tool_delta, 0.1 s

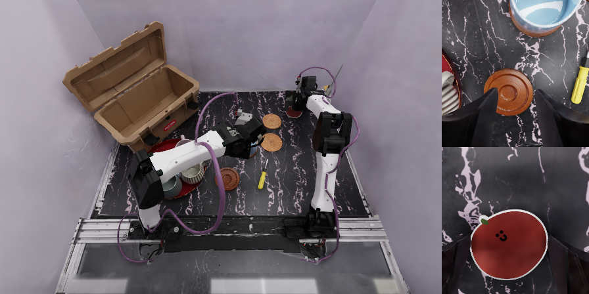R 374 834 733, 4 76 65, 100 0 -7, 87. L 43 691 391, 8 82 56, 98 4 -19, 40. Camera 852, -2 86 51, 100 3 0

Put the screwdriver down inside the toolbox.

R497500501500499500495 L456569520496481505507
